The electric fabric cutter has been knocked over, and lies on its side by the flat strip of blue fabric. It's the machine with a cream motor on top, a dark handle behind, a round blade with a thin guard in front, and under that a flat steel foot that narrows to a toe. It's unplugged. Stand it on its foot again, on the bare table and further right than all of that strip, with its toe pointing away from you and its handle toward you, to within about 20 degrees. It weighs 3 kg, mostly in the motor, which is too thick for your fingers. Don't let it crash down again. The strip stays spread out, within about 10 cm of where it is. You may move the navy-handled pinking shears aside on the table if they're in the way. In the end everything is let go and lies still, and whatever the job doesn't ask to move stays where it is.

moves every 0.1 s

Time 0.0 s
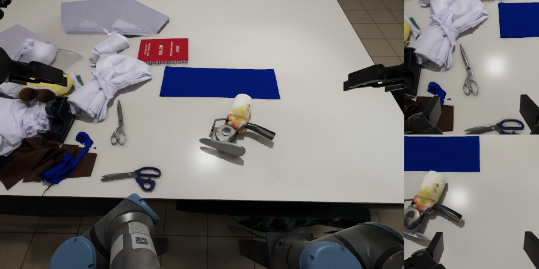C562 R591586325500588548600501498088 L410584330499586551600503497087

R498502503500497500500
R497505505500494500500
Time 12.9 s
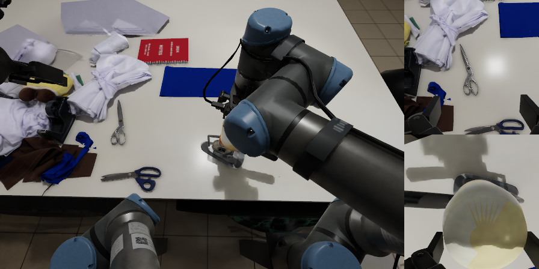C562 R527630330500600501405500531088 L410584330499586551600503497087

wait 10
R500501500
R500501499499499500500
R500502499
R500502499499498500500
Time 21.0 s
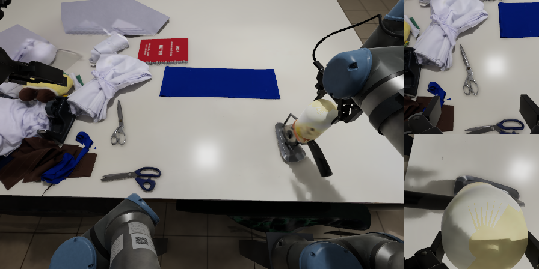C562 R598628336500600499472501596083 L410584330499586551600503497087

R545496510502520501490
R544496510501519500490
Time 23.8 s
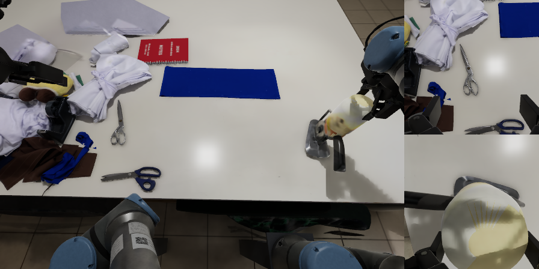C562 R626628340500600499513502599083 L410584330499586551600503497087

R499500503
R499501503
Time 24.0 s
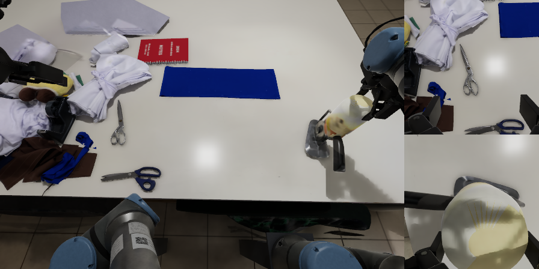C562 R626628340500600498513502599083 L410584330499586551600503497087

R499500503
R500500504
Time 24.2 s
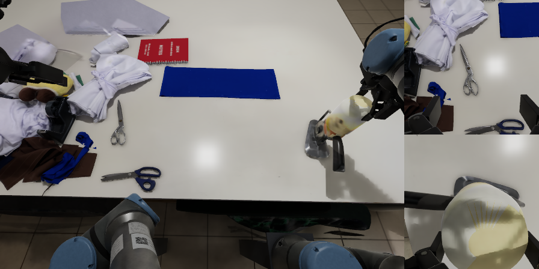C562 R626629340500600499513501599083 L410584330499586551600503497087

R499500503
R499500504
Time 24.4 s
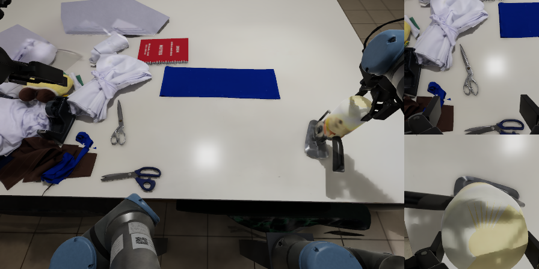C562 R626629340500600499513502599083 L410584330499586551600503497087

R499500503
R500500504
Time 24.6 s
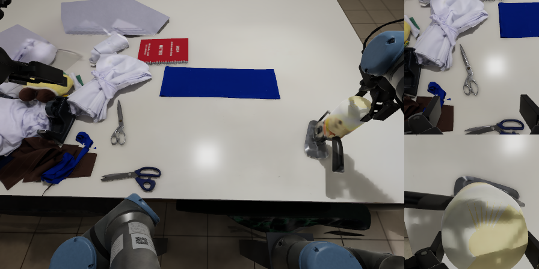C562 R626630340500600499513501599083 L410584330499586551600503497087

R499500504
R499500504
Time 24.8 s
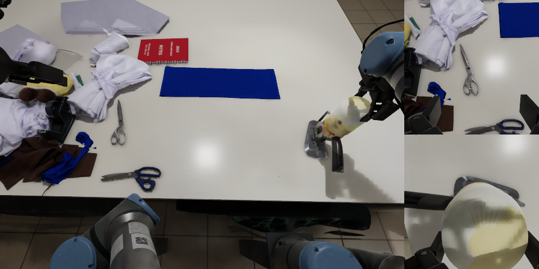C562 R626630340500600499513501599083 L410584330499586551600503497087

R499500503
R499500503
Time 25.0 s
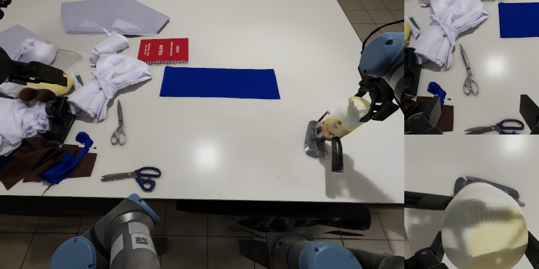C562 R626631340500600499513501599084 L410584330499586551600503497087

R499501503
R499500502
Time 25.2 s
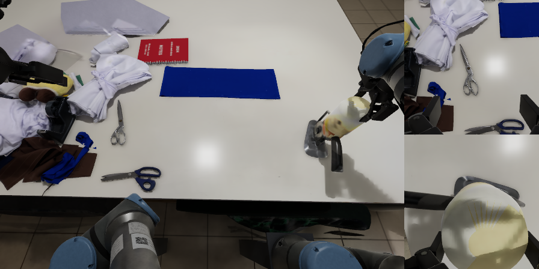C562 R626631340500600499513501599084 L410584330499586551600503497087

R499500502
R499500502
R499500502
R499500502
R499500502
R499500502
R499500502
R499500502
R499500502
R499500502
R499500502
R499500502
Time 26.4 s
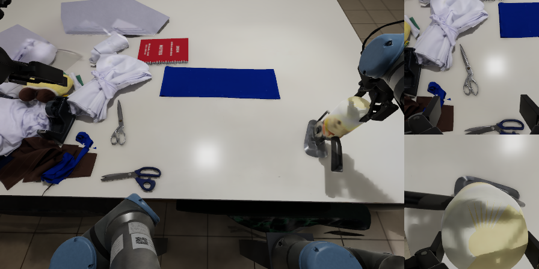C562 R626631340500600499513501599083 L410584330499586551600503497087

R499500502501500500514
R499500502
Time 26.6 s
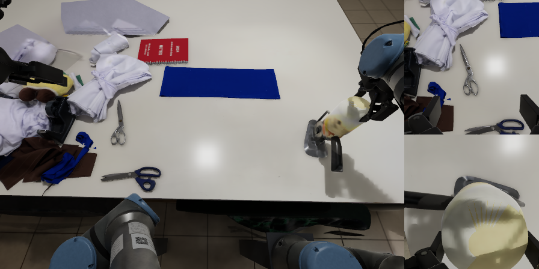C562 R626631340500600500513500599085 L410584330499586551600503497087

hold
hold
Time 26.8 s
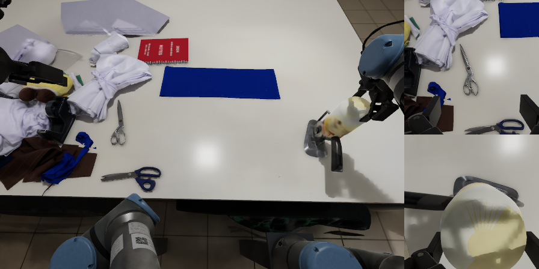C562 R626631340500600500513500599088 L410584330499586551600503497087

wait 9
R500497500
R500495500
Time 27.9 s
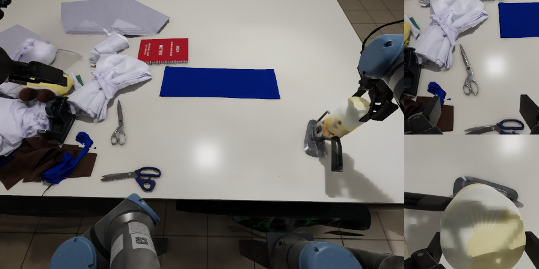C562 R626631340500600500513500599088 L410584330499586551600503497087

R500490500
R500486500
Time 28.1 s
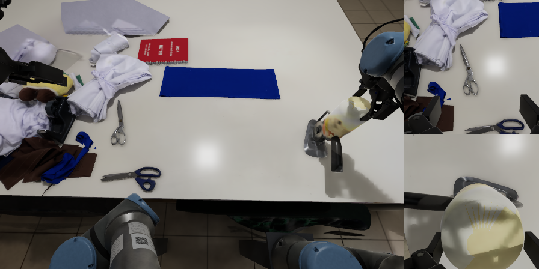C562 R626629340500600500513500599088 L410584330499586551600503497087

R500478500
R500473500
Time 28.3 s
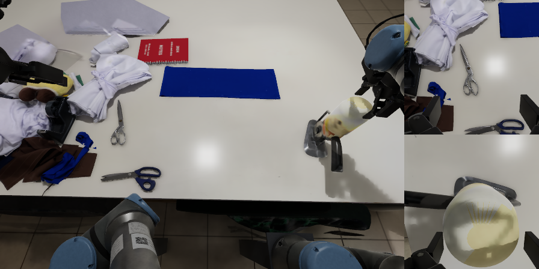C562 R626625341500600500513500599088 L410584330499586551600503497087

R501463500
R501457499
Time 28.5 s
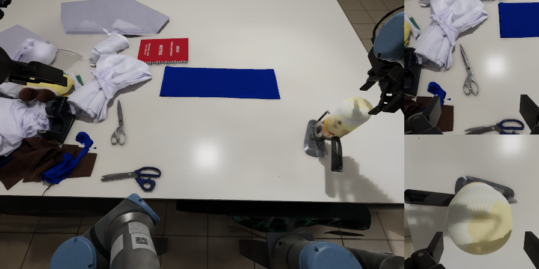C562 R626619341500600500513500599088 L410584330499586551600503497087

R501458499
R501464499
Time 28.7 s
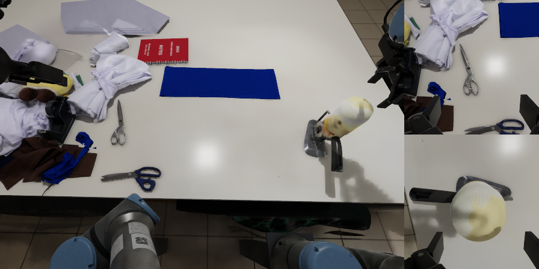C562 R626612341500600500513500599088 L410584330499586551600503497087

R501475500
R501482500
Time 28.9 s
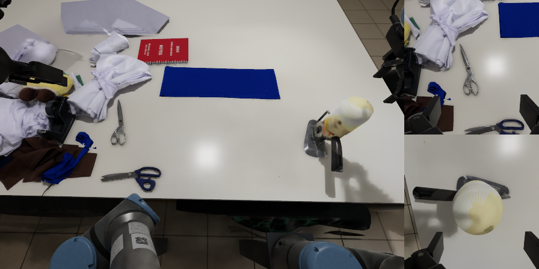C562 R626607341500600500513500599088 L410584330499586551600503497087

R501493499
R500497499
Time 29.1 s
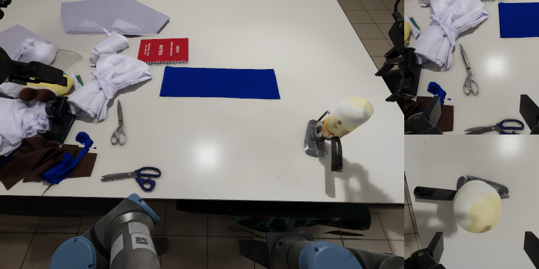C562 R626606341500600500513500599088 L410584330499586551600503497087

hold
hold
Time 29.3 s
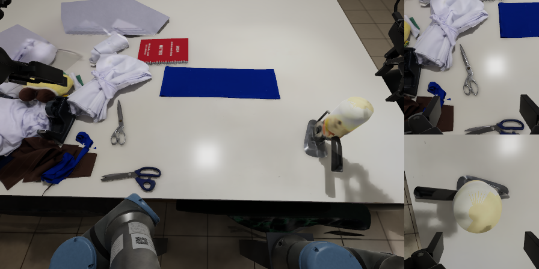C562 R626606341500600500513500599088 L410584330499586551600503497087

hold
hold
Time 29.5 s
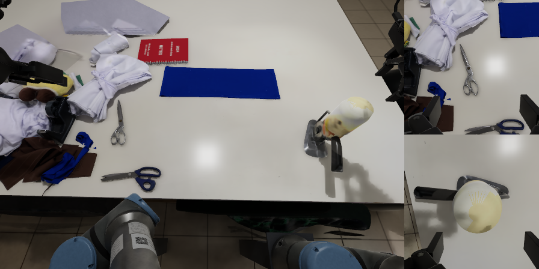C562 R626606341500600500513500599088 L410584330499586551600503497087

hold
hold
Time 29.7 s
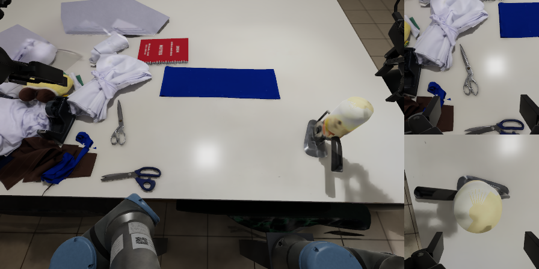C562 R626606341500600500513500599088 L410584330499586551600503497087

hold
hold
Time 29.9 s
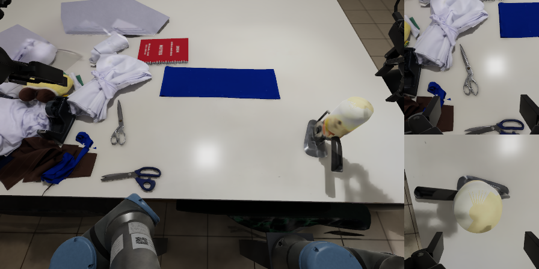C562 R626606340500600500513500599088 L410584330499586551600503497087

hold
hold
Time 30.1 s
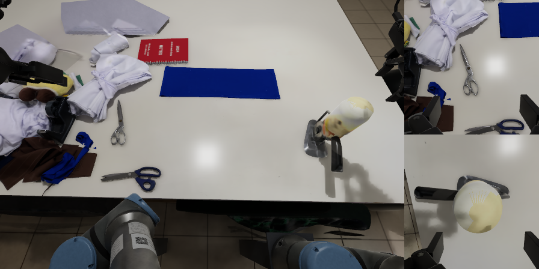C562 R626606340500600500513500599088 L410584330499586551600503497087

hold
hold
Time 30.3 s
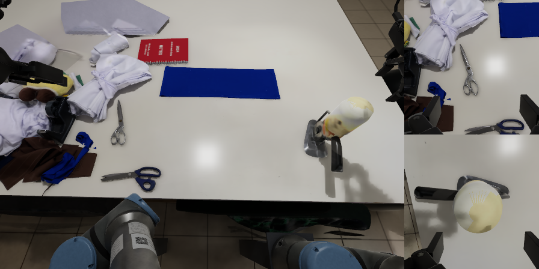C562 R626606340500600500513500599088 L410584330499586551600503497087

done
